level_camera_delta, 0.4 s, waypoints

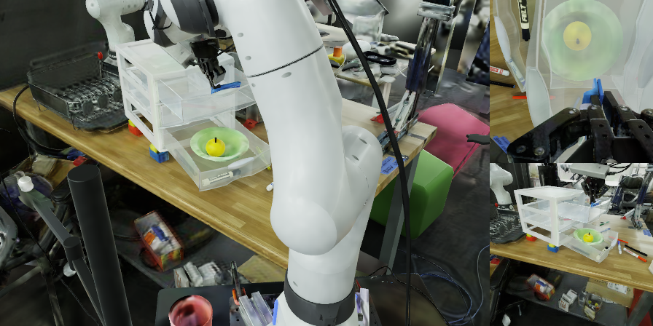R -84 511 1190, 15 96 23, -54 -12 83, 6. Camera 793, 0 54 84, 100 0 0

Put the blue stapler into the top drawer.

R498515508501501499494
